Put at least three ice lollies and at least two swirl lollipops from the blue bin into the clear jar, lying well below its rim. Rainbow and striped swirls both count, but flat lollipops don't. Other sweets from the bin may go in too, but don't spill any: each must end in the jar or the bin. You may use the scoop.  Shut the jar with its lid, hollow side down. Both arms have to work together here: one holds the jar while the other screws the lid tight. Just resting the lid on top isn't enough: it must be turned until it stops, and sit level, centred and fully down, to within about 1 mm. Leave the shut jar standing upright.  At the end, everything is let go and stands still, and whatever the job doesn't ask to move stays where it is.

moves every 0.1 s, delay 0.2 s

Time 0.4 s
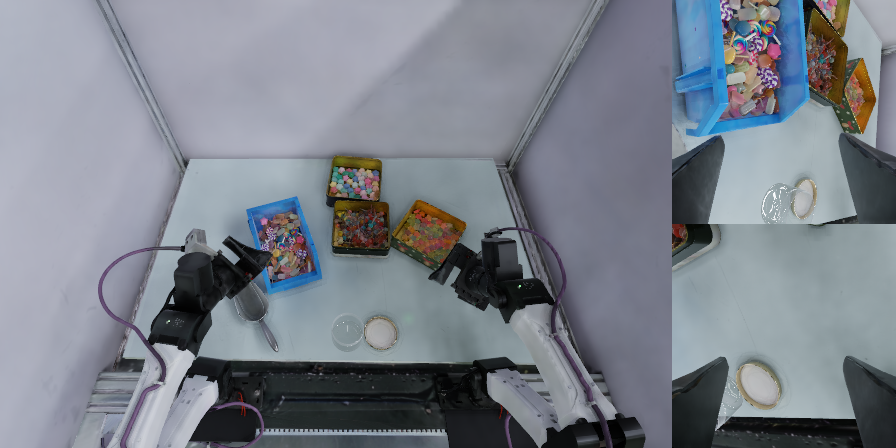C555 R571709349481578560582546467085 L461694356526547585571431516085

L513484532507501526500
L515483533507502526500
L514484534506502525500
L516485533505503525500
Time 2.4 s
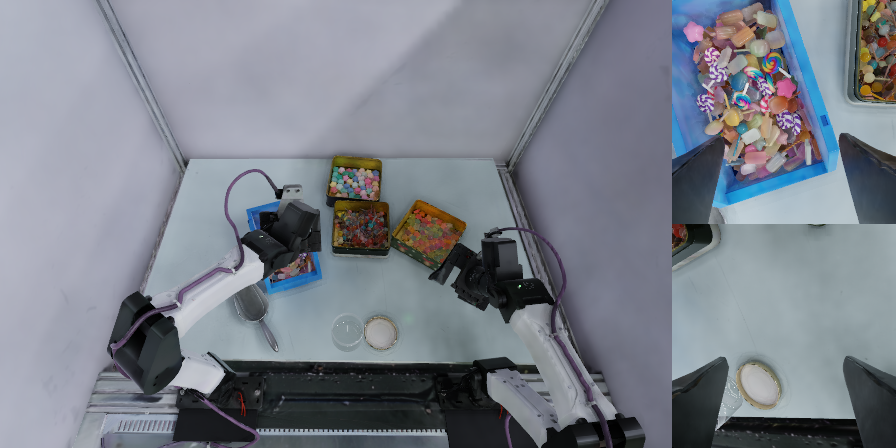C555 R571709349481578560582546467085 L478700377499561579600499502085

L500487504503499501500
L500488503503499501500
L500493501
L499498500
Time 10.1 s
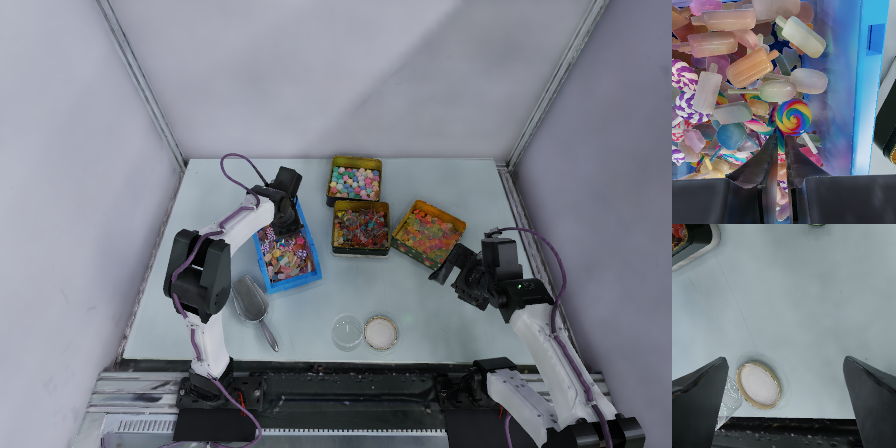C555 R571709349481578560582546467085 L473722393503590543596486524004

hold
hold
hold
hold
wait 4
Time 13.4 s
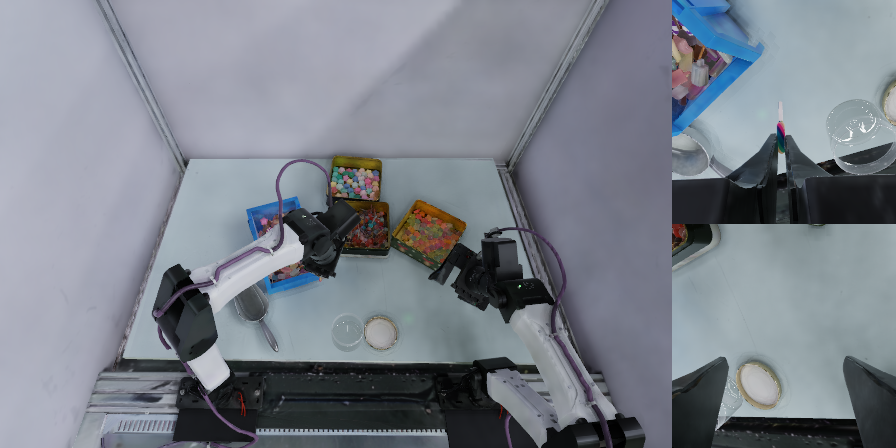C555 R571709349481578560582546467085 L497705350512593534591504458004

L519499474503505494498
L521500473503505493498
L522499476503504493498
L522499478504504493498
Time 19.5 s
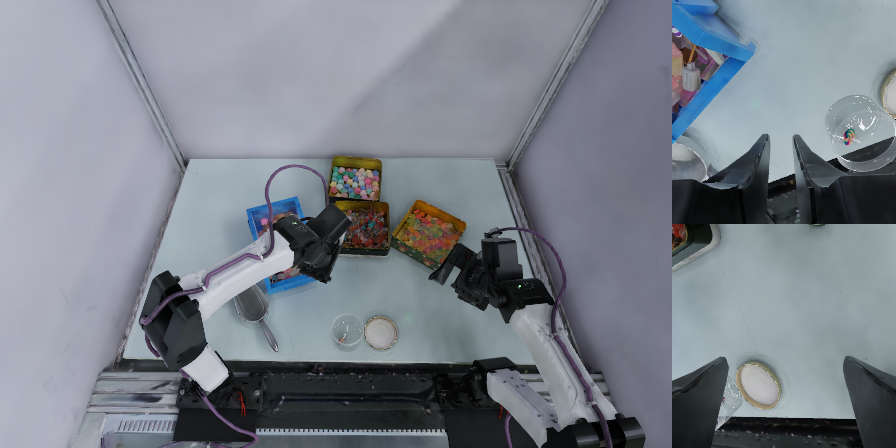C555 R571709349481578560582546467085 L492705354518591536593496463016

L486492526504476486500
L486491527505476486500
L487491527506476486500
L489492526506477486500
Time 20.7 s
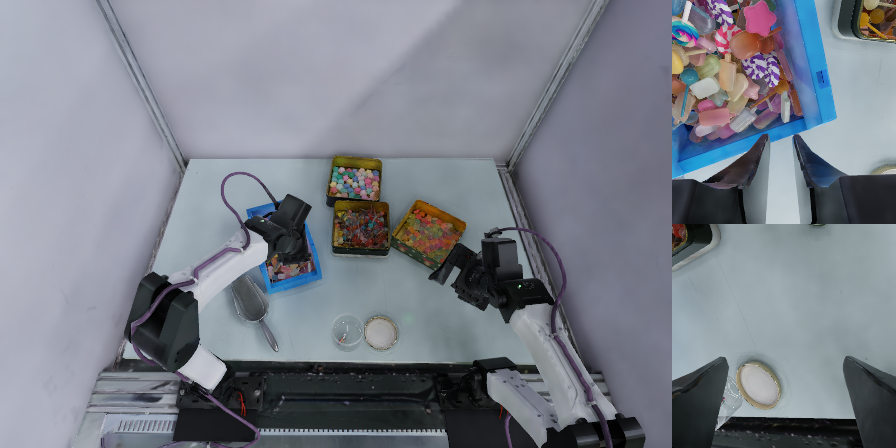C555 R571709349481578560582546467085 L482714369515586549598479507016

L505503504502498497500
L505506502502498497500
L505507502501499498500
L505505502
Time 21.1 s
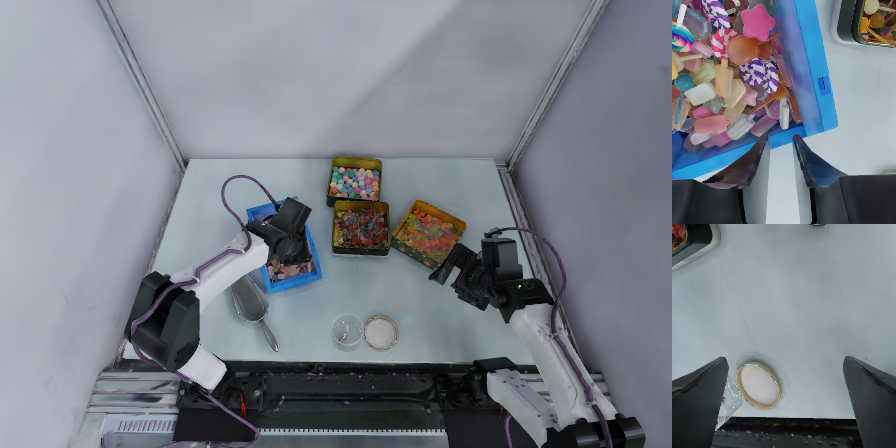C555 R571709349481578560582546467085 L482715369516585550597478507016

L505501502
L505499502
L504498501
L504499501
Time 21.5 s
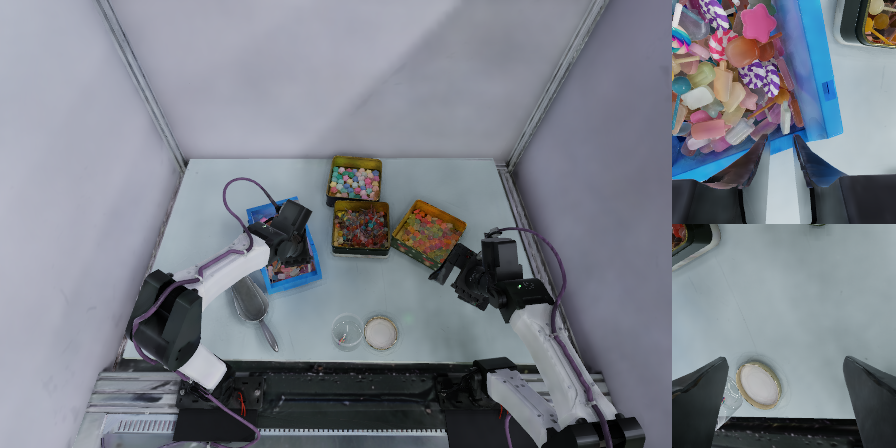C555 R571709349481578560582546467085 L483717370516585550597478507016

L504499501
L503499501
L502499500
hold
hold
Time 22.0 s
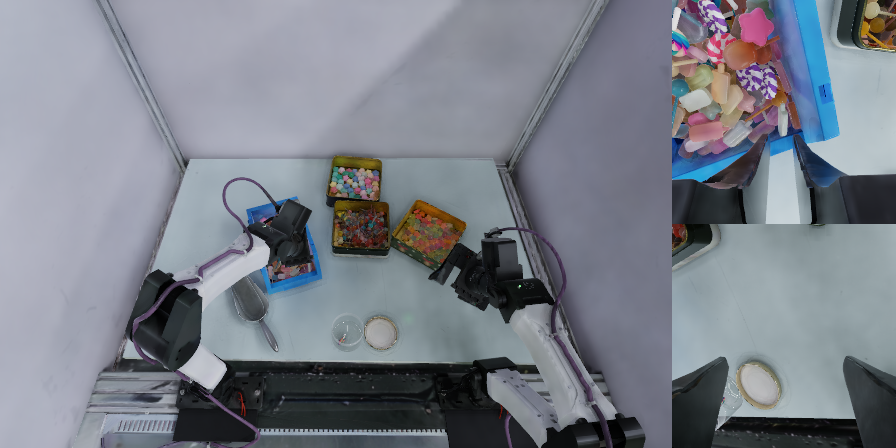C555 R571709349481578560582546467085 L483717370516584551597476508016

hold
L503507500
L504513501
L505516501
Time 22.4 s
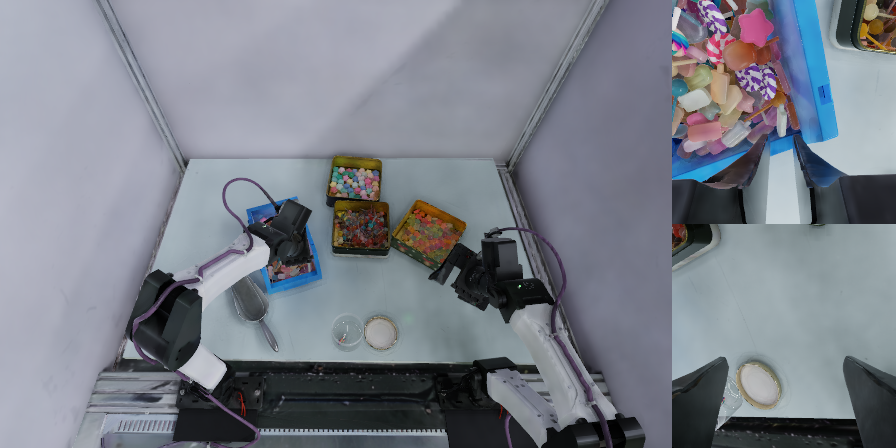C555 R571709349481578560582546467085 L483717370516584551597476509016

L505516501
L505512502
L505509503
L504506502
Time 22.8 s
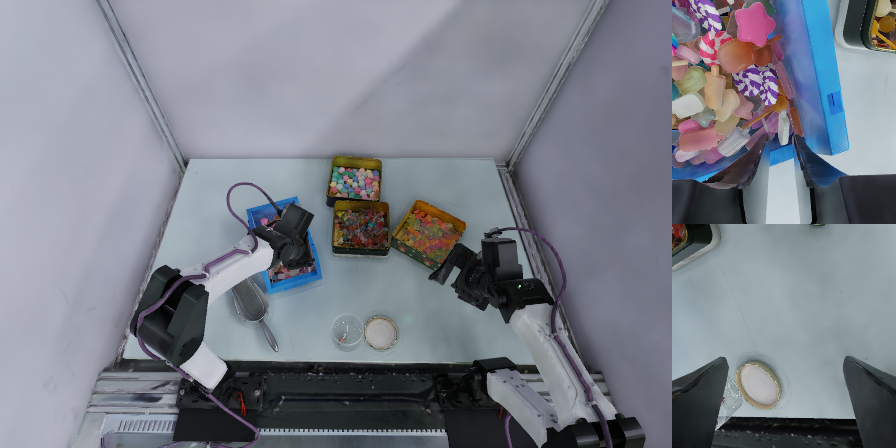C555 R571709349481578560582546467085 L484722370516585550597476509016

L503507502
L503507501
L503509501
L502508500
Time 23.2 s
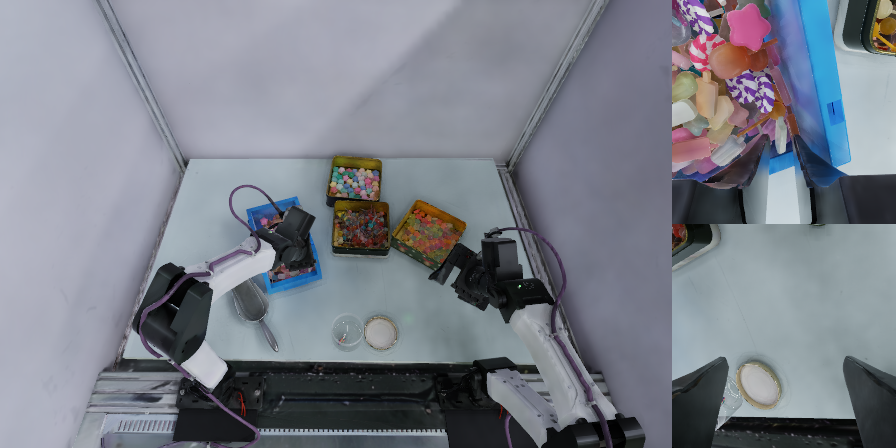C555 R571709349481578560582546467085 L485724371517584551597476508016

L501506500
L501503500
L501501501
hold
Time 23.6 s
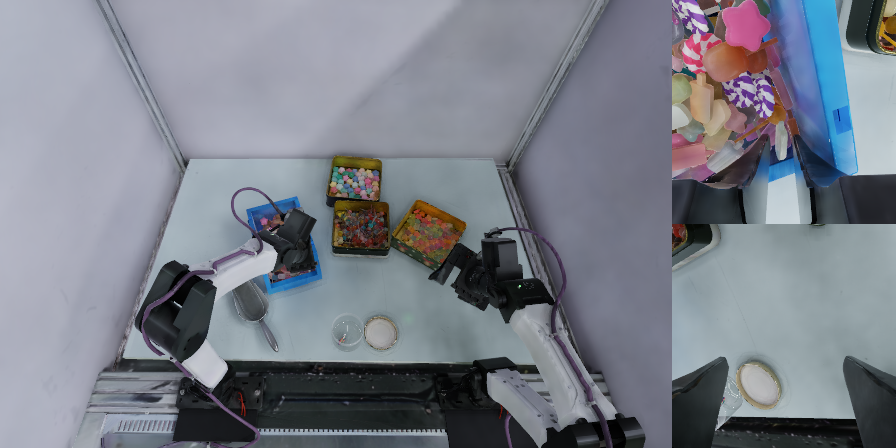C555 R571709349481578560582546467085 L485726370517585551597476508016

hold
hold
L500501500501500501485
L500500500501500500485
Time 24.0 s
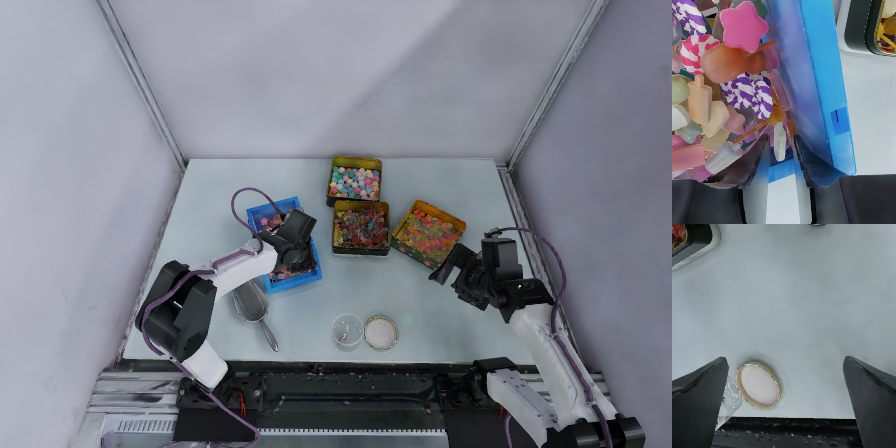C555 R571709349481578560582546467085 L486726371517584551597475508016

L499500500501500500492
hold
hold
hold
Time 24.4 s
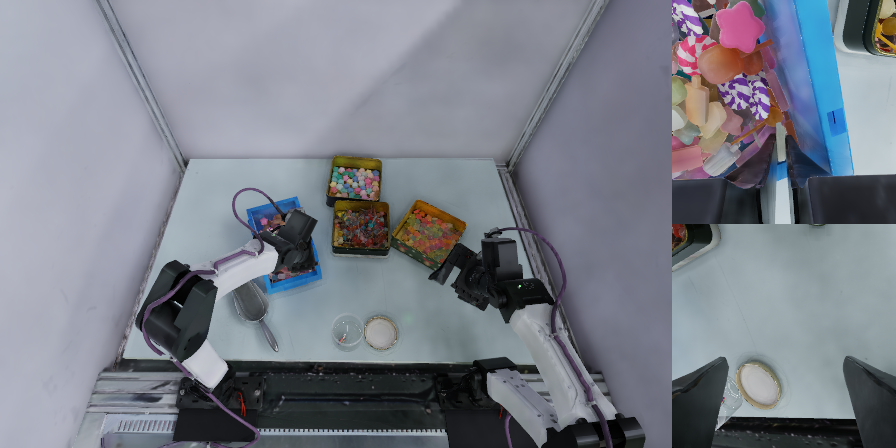C555 R571709349481578560582546467085 L486726371517584551597475508005

L498500499
L498500499
L498500499
L498500499
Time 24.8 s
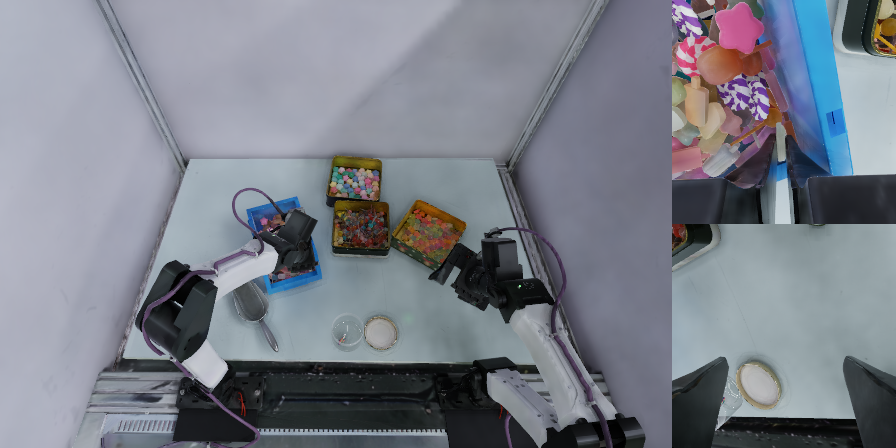C555 R571709349481578560582546467085 L486726371517584552597475508005

L498500499
L498500499
L498500499
L498500499
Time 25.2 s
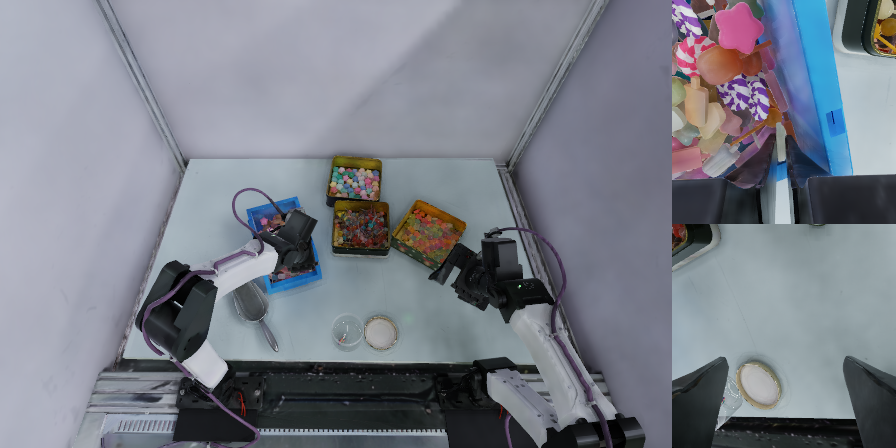C555 R571709349481578560582546467085 L486726371518584552597475508005

L498500499
L498500499
L498500499
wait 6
L497489498
L495477498
L494465497499500504497
L496453499500501506497
L501445498502502511497
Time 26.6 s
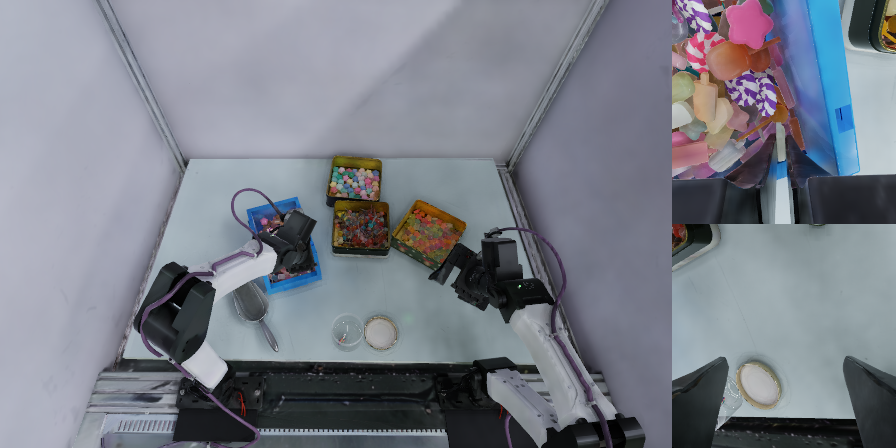C555 R571709349481578560582546467085 L484725370515585551597477509005

L502444496503503517497
L504453490501507518497
L503464487500510518497
L501483485496516514497
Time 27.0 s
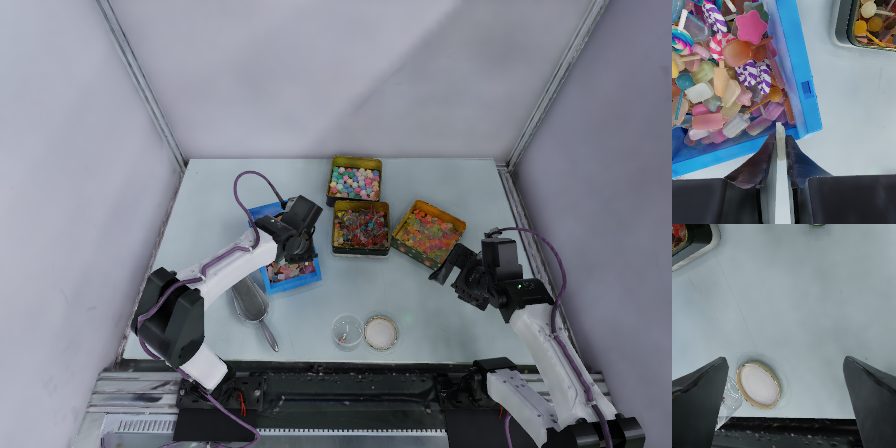C555 R571709349481578560582546467085 L485711369508585552599487507005

L503495484494521511497
L509499484493525507497
L516497485493528504497
L524497481494528501497
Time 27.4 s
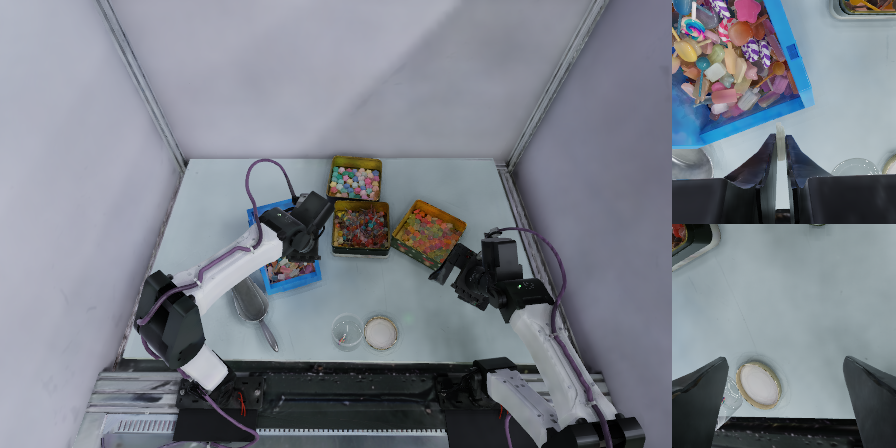C555 R571709349481578560582546467085 L484705364503588548600502490005

L528498479494527499497
L533502473495523498497
L535505468496519498497
L530506472496514498497
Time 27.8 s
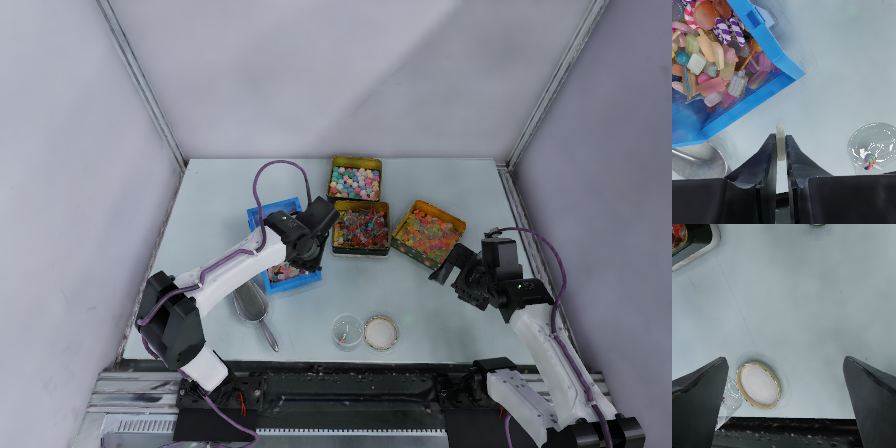C555 R571709349481578560582546467085 L488706357511591541594503467005

L528510470496511498497
L528511471497508497497
L527511471497506497497
L532511469498506496497
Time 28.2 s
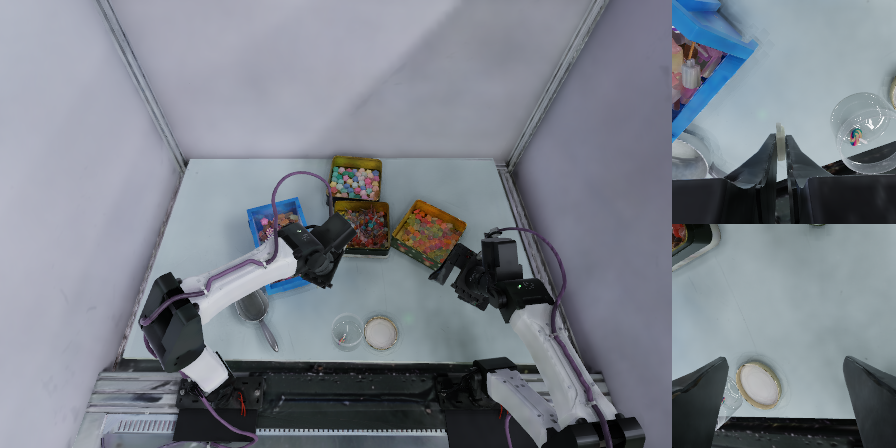C555 R571709349481578560582546467085 L494709348515592536589504454005

L533510472499504495497
L533511474499503495497
L526508483499501496497
L523507488500500496497
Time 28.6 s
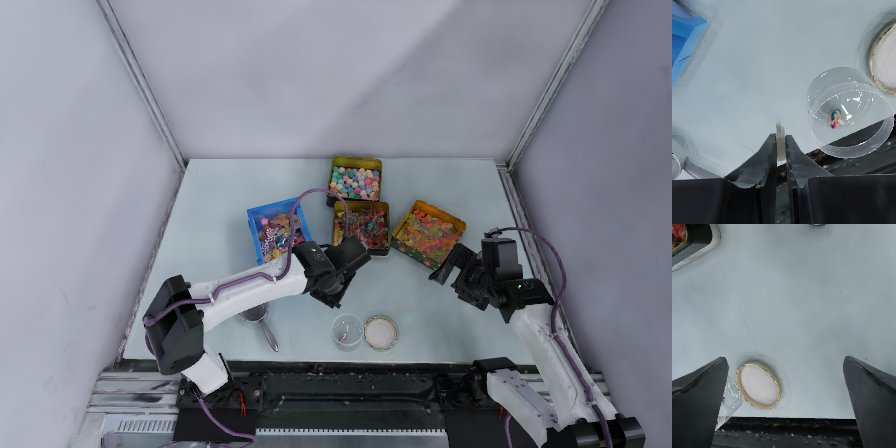C555 R571709349481578560582546467085 L501712337518593532584503446005

L521508491500500497497
L521508490500500497497
L520508489499501497497
L518507492
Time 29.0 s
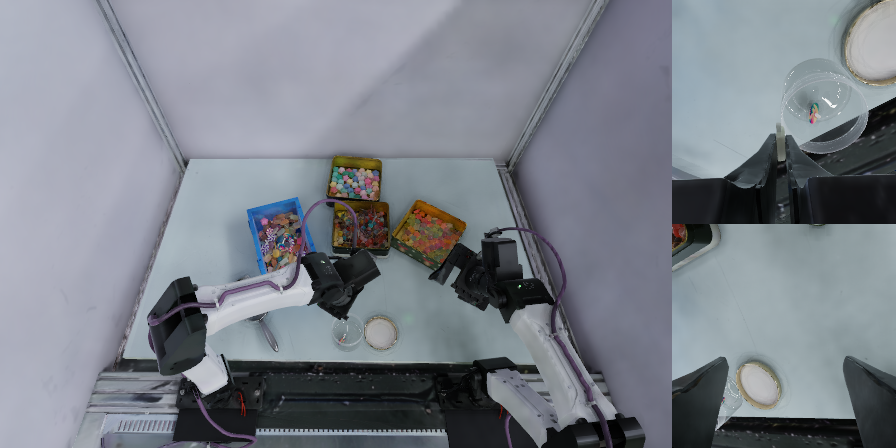C555 R571709349481578560582546467085 L505713332519593531583502444005

L516506494
L516506494500500497497
L516506494
L516506494
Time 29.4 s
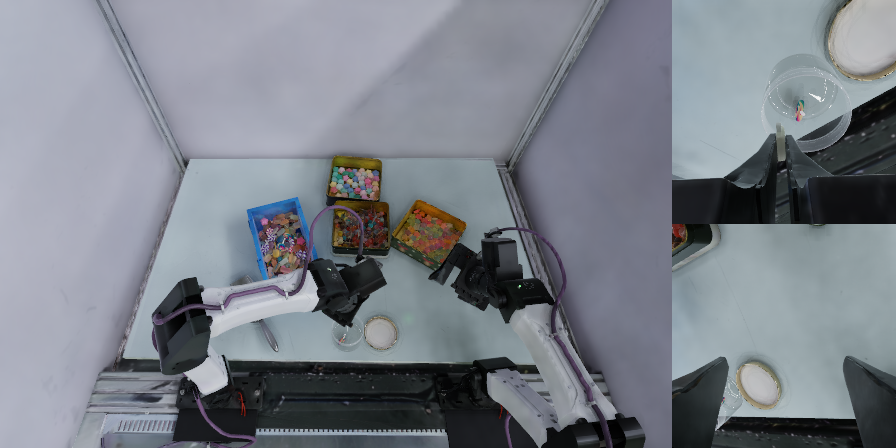C555 R571709349481578560582546467085 L506715330520593530582501443005

L515505496
L513504499
L511503501
L510503502
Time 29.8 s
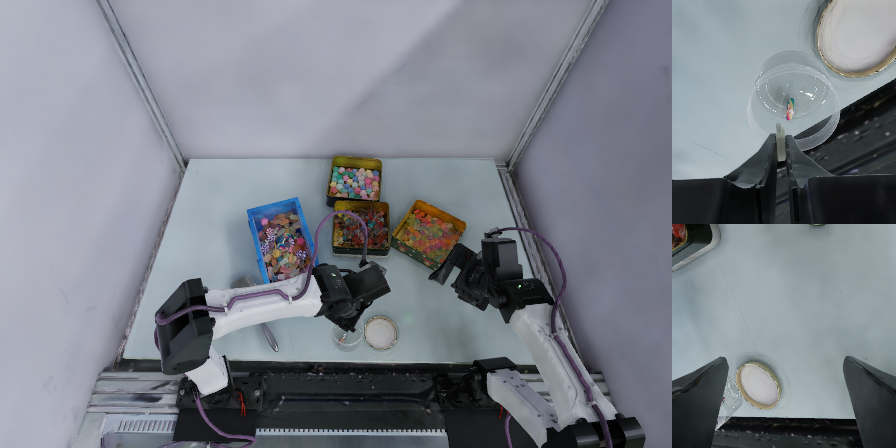C555 R571709349481578560582546467085 L508716327520593530581501442005

L510503502
L510503502
L509502501
L507500501
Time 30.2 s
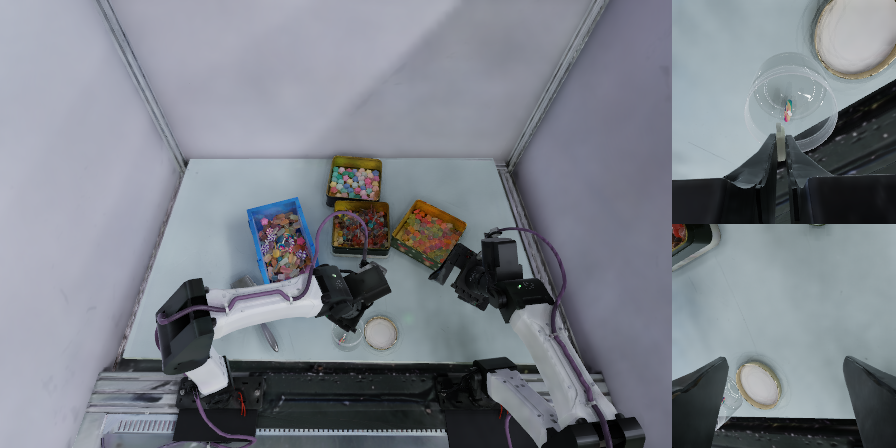C555 R571709349481578560582546467085 L509716327520593530582501442005

L505498500
L504497501
L502497501
L502497501
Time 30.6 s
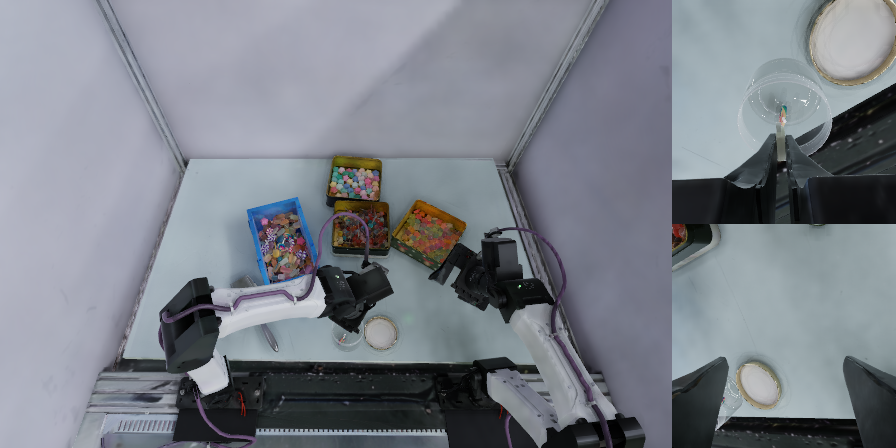C555 R571709349481578560582546467085 L510717327521593530582500443005

L502497501
L502497501
L502497501
L501498501
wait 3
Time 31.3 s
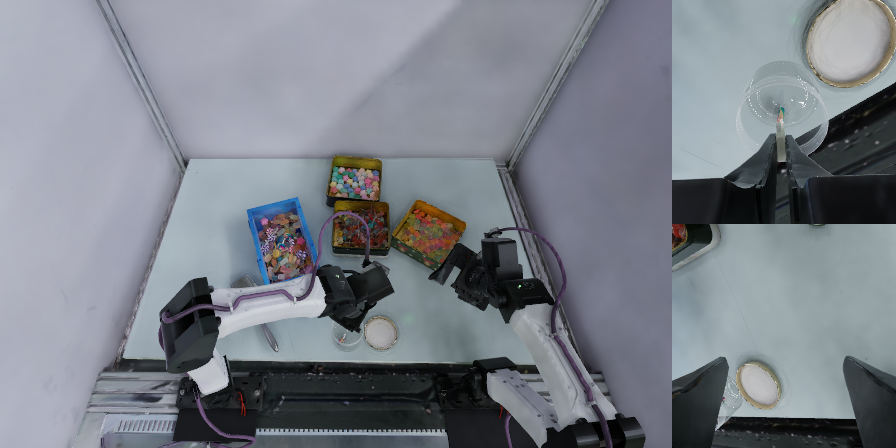C555 R571709349481578560582546467085 L511716328522593531582499443005

L500509501
L500519502
L500528502
L497535501
L495538500
L497537500
L498526501500501500514
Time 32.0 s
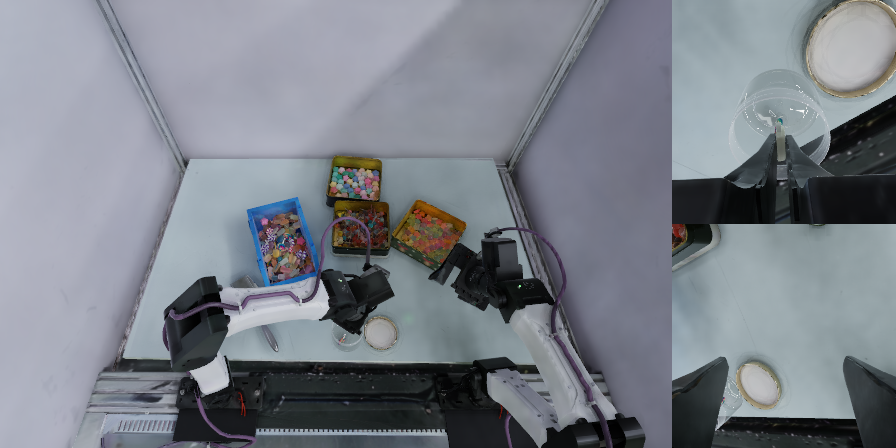C555 R571709349481578560582546467085 L511722328522593531582500443005

L499516501500501500509
L498508501500501500507
L496507500
L494507499
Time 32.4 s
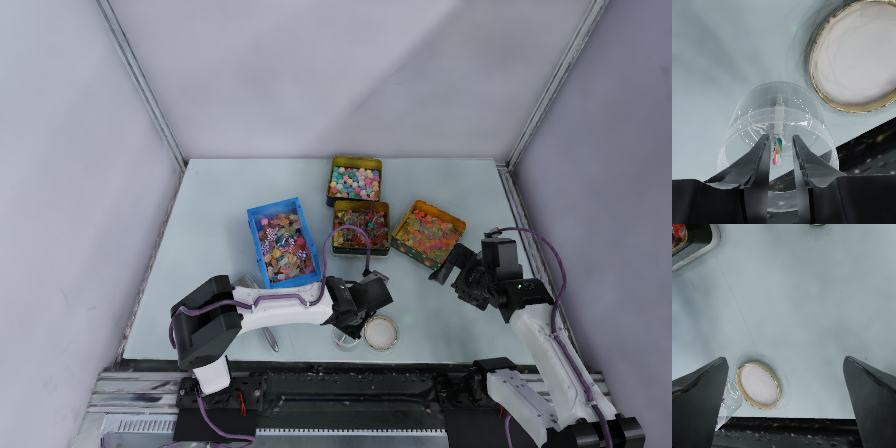C555 R571709349481578560582546467085 L512729328522592531582499443014

L494507499
L493507498
L495504499
L497502500
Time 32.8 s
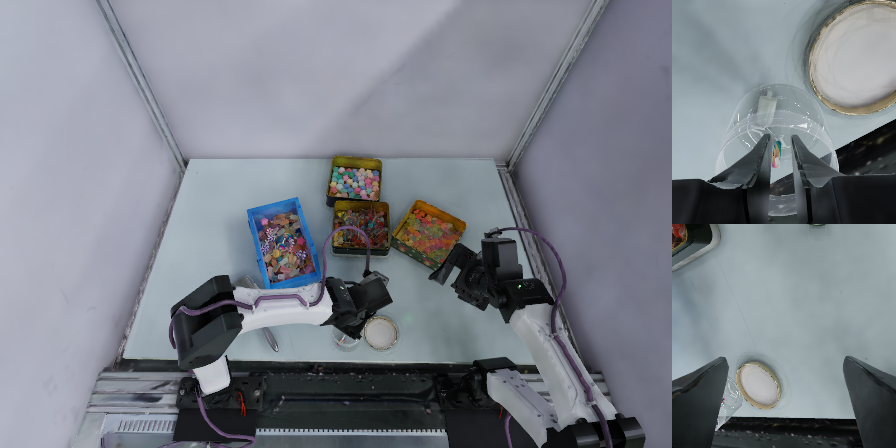C555 R571709349481578560582546467085 L512730328522593531582500443013

hold
L500500500
L500479499
L500458499
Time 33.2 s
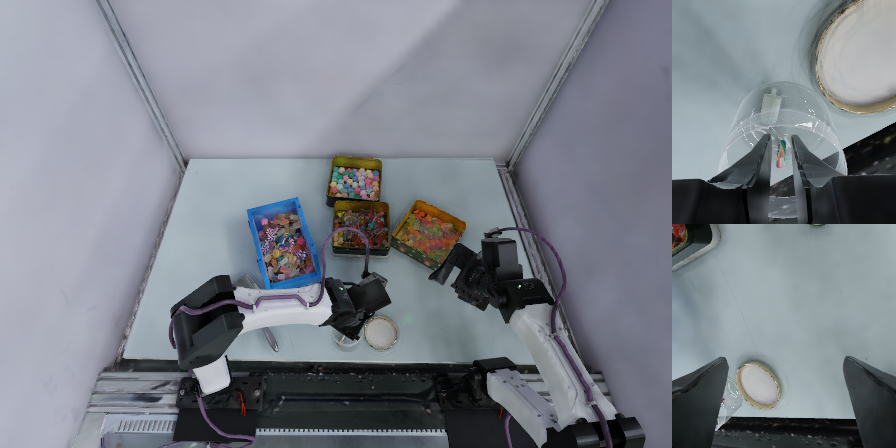C555 R571709349481578560582546467085 L511730328521593531582500442013

L494444508
L490433518
L478444526
L470457528
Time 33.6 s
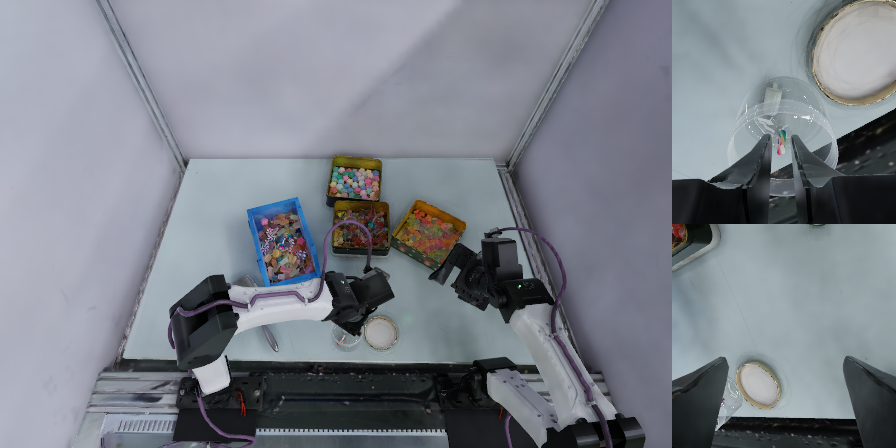C555 R571709349481578560582546467085 L511723330521593531582500443013

L468469527498503502500
L477477517498504501500
L481474518499504500500
L482472521500504499500
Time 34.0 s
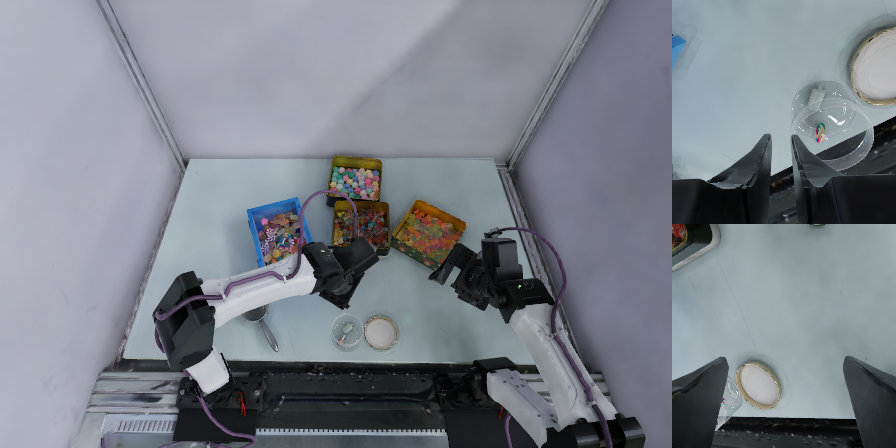C555 R571709349481578560582546467085 L503713341519593532584501446013

L480468528500503498500
L483472523
L482478523501501500500
L482483523502500502500
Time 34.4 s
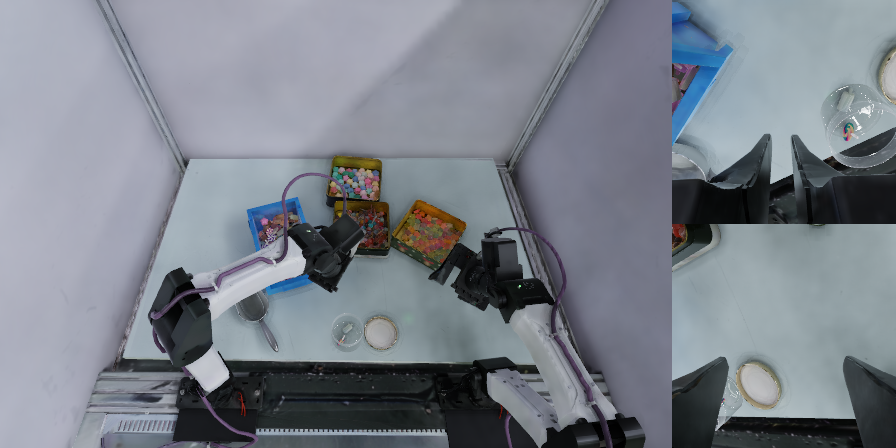C555 R571709349481578560582546467085 L496707351518593532584502446013

L479485529502498504500
L483487525502498503500
L482492527502496505500
L480496527503495507500
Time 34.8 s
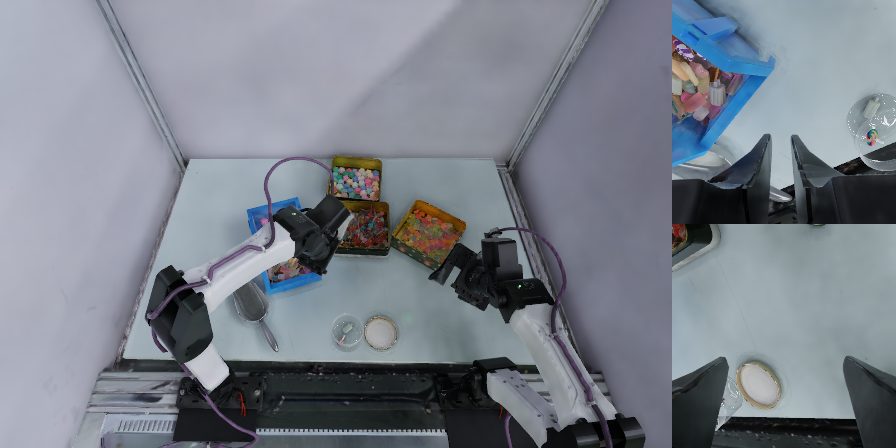C555 R571709349481578560582546467085 L491704358517593534585504448013

L476495535505493509500
L479495530505494508500
L478494532505494508500
L478493533506493508500
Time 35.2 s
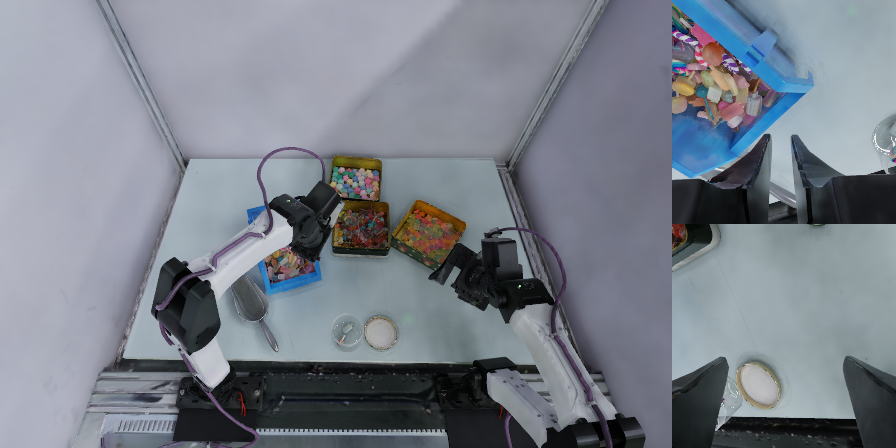C555 R571709349481578560582546467085 L484705368508593537588510454013

L474492540506492509500
L478493532505493508500
L479496530505493508500
L481498526505494507500
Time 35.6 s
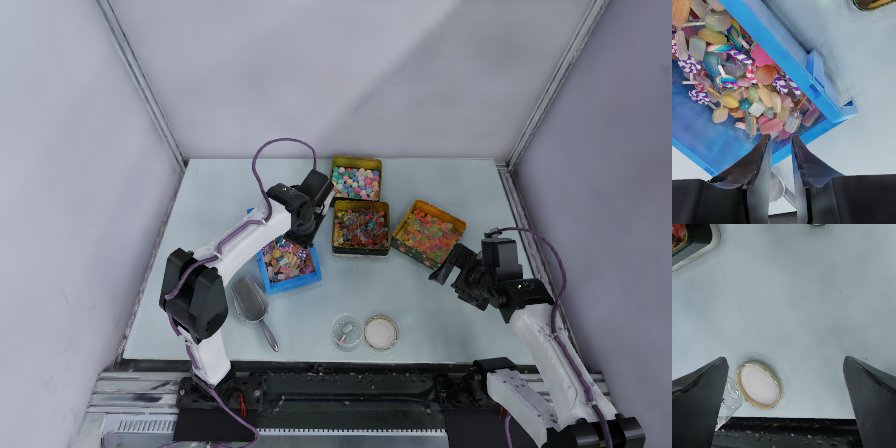C555 R571709349481578560582546467085 L479705377500591541590517460013

L481499528505494506500
L483498526505495505500
L489500521506496503500
L495502515506498502500
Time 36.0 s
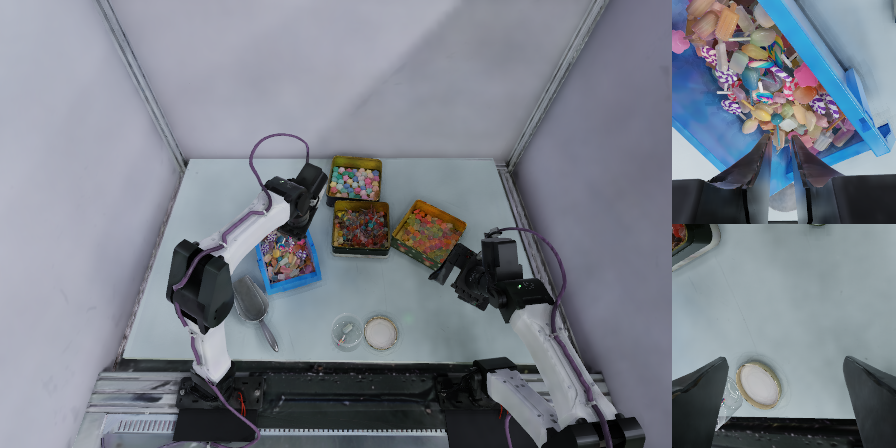C555 R571709349481578560582546467085 L473707383492591541591524466013

L499503511505499501500
L498507507503499501500
L496508505
L496509505
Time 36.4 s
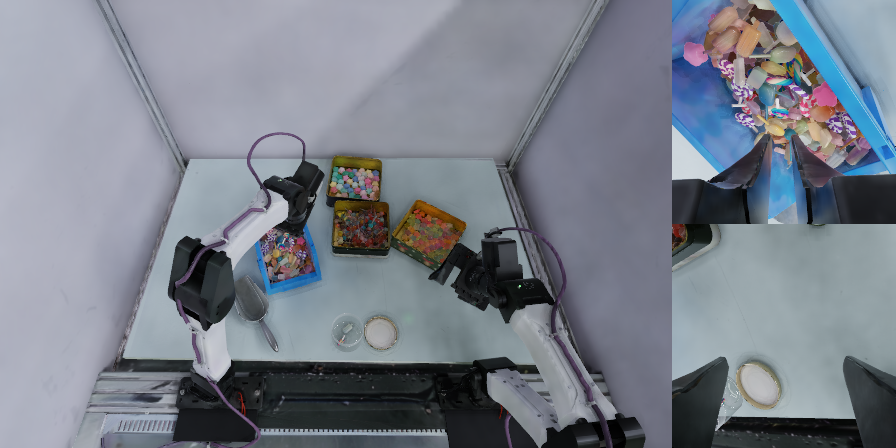C555 R571709349481578560582546467085 L471709387490589544591526468013

L496509505
L497509505
L498506505
L498504504
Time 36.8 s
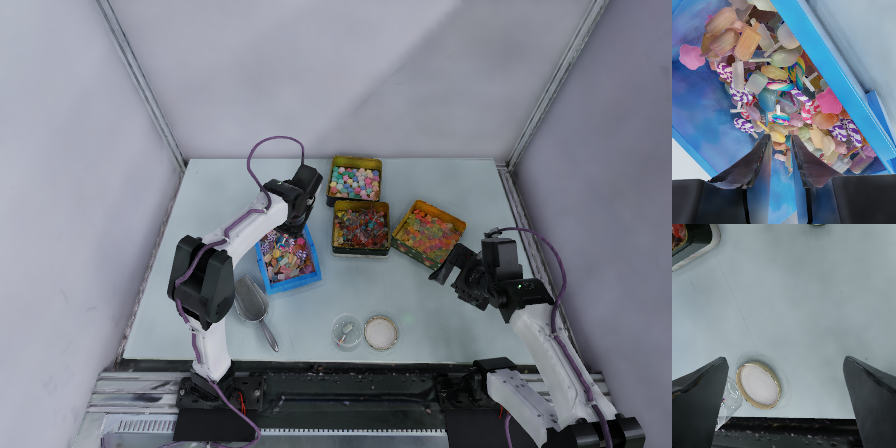C555 R571709349481578560582546467085 L470712388490589544591526468013

L499501504
L499501503
L499501502
L498501502
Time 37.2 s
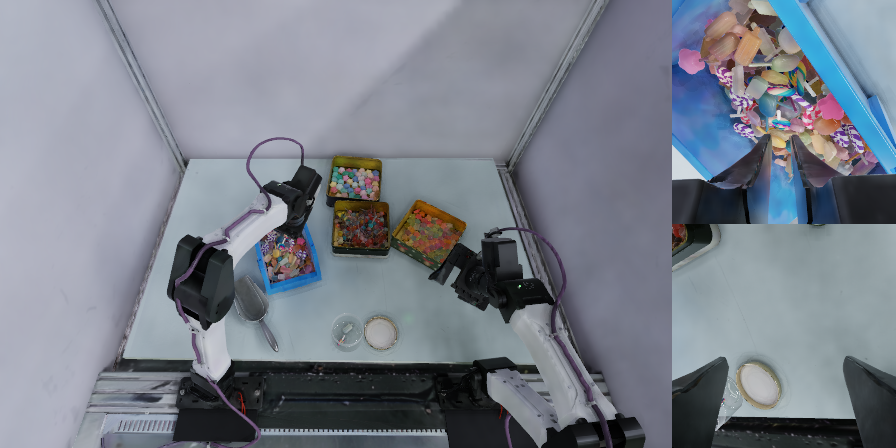C555 R571709349481578560582546467085 L470713388490589545591527469013

L498501502
hold
hold
hold
hold
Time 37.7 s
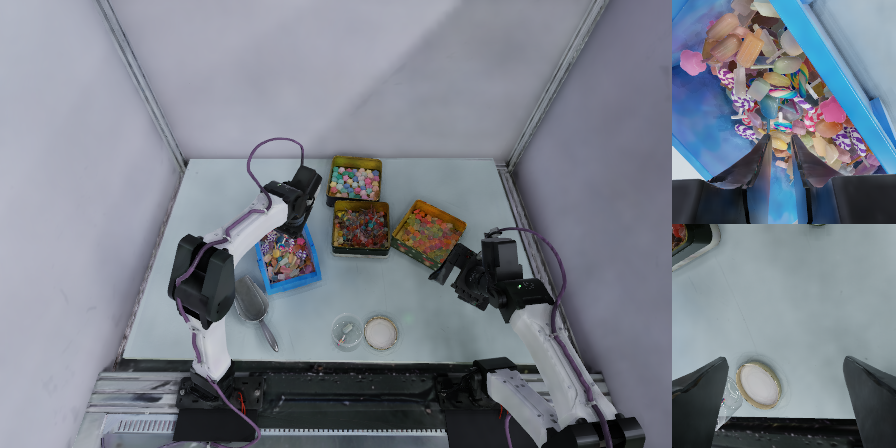C555 R571709349481578560582546467085 L470713389489588545591527469013

hold
L498506501
L496512502
L495515502
L496515502
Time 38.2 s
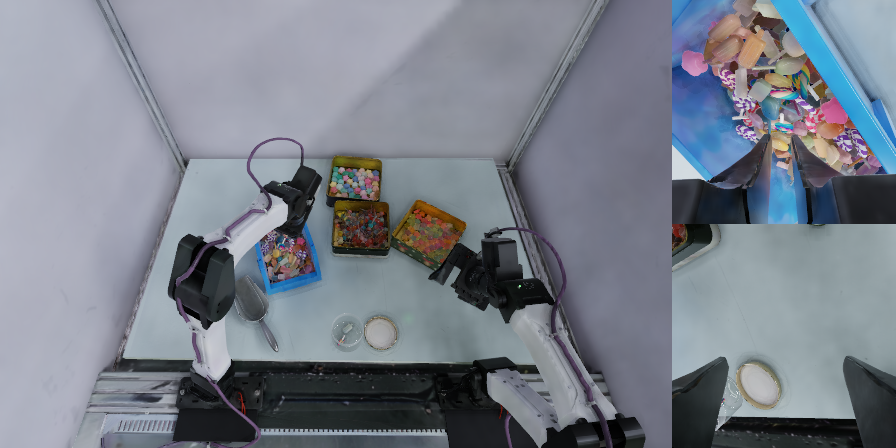C555 R571709349481578560582546467085 L469714389488588546591528470013

L498512503
L500510503
L500507502
L500507501
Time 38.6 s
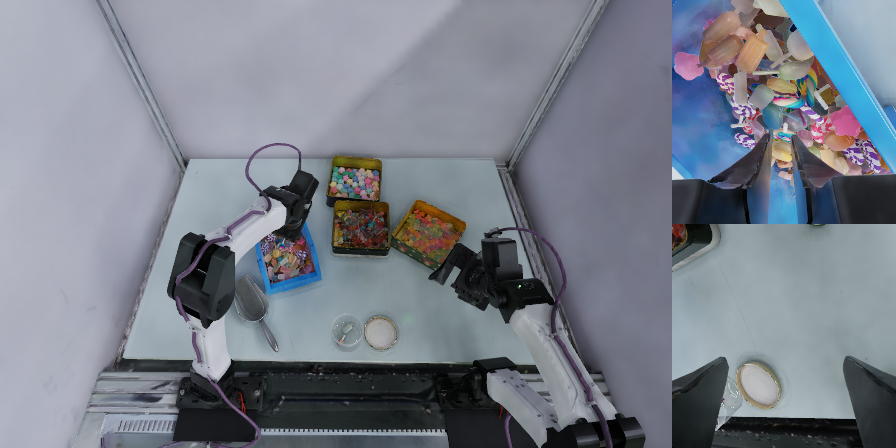C555 R571709349481578560582546467085 L467718389488588545591528470013

L500508501
L500510500
L501508500
L501506500
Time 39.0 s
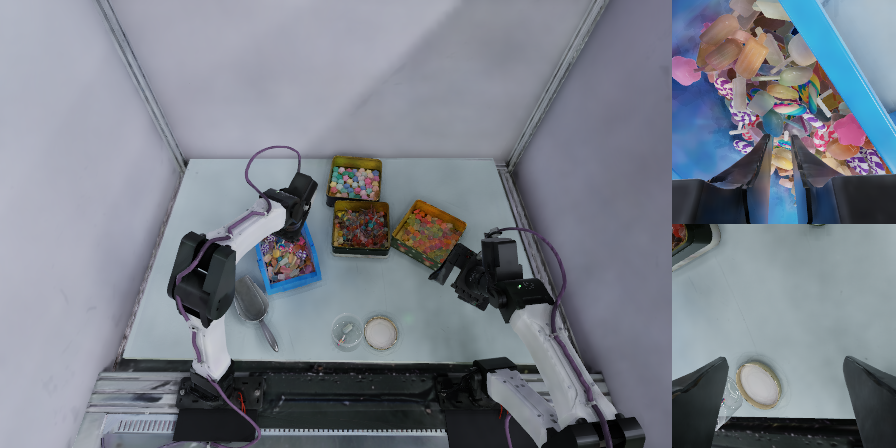C555 R571709349481578560582546467085 L466720390488588546591528470013

L502503500
L502502500
L502502499
L502502498
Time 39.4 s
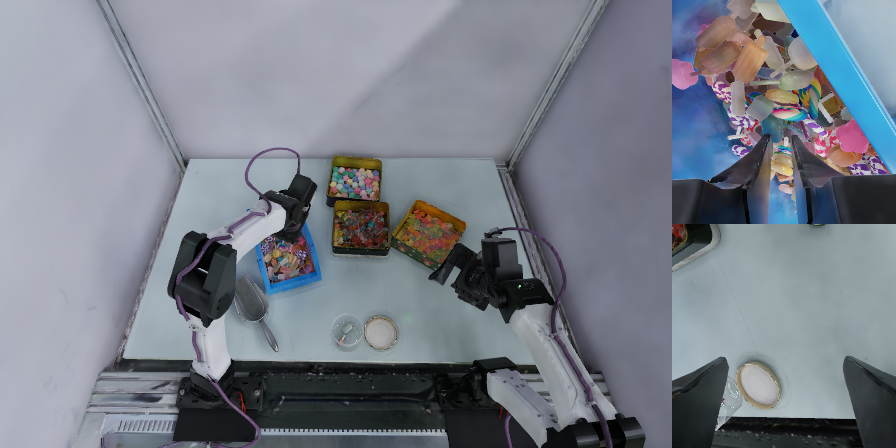C555 R571709349481578560582546467085 L466721390488588546591529470013

L501502498
L501501498
L502501498
L502501498
L501501499
hold
L501501499500499500488
L501501499500499500488
L500500499500499500494
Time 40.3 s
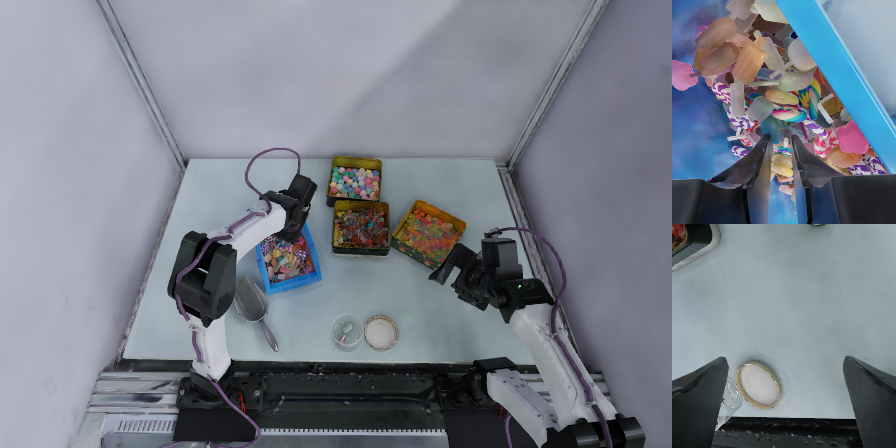C555 R571709349481578560582546467085 L467722390489588546591528469007

hold
hold
hold
hold
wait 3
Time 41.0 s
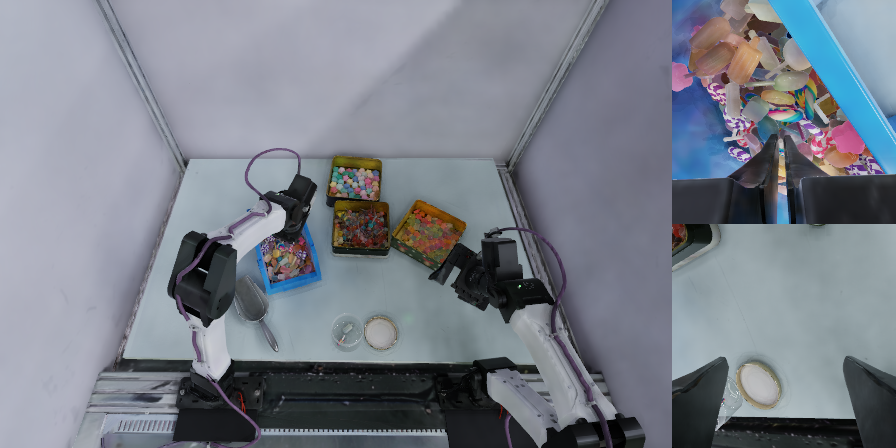C555 R571709349481578560582546467085 L467722390489588546591527469003

L502488499
L505477498
L506465497500500497499
L507456497502501493499
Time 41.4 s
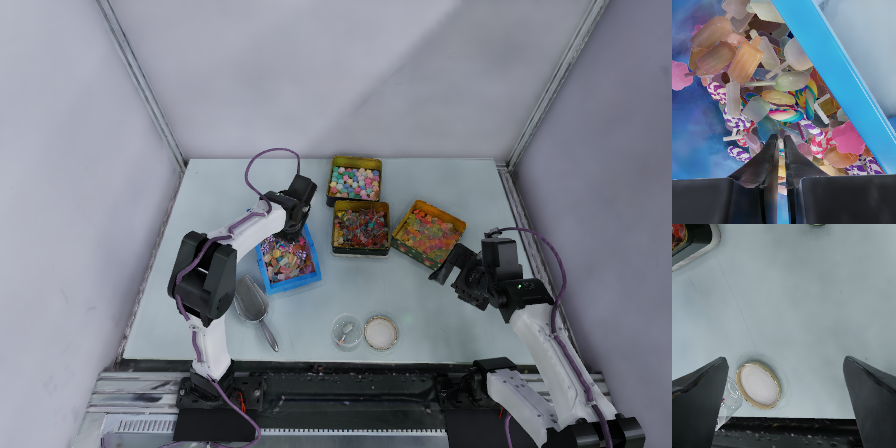C555 R571709349481578560582546467085 L467721389488589545592527471003

L506451496504502485499
L505446494505503478499
L508442490506504474499
L510443487506504474499
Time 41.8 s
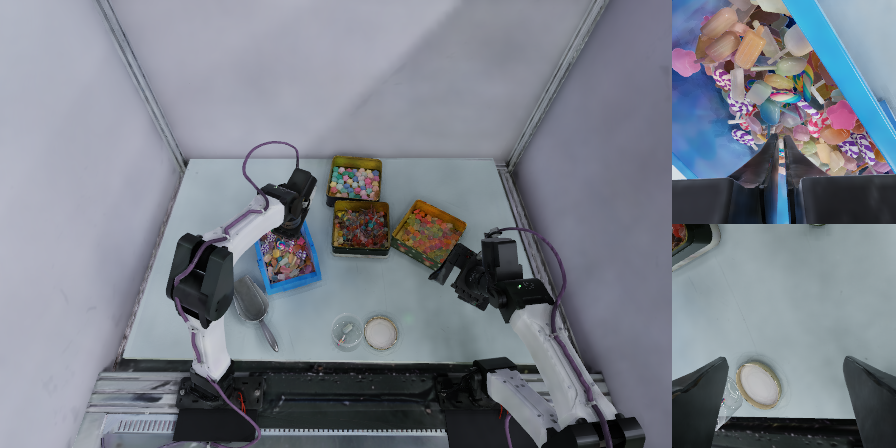C555 R571709349481578560582546467085 L468714388495590544593520470003

L521460475502508481499
L530476465498510488499
L533488459496511493499
L536493455495512496499
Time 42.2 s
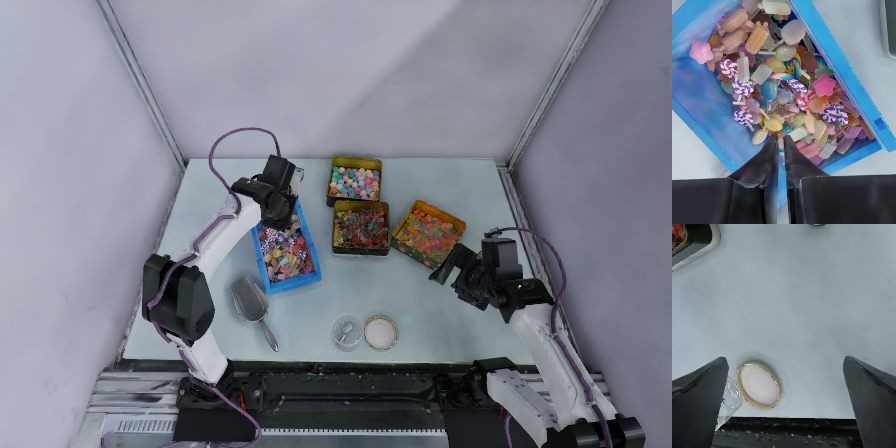C555 R571709349481578560582546467085 L469702385510587549595506470003

L534492455495511497499
L531489457496510498499
L522488468498507498499
L521491467498506498499
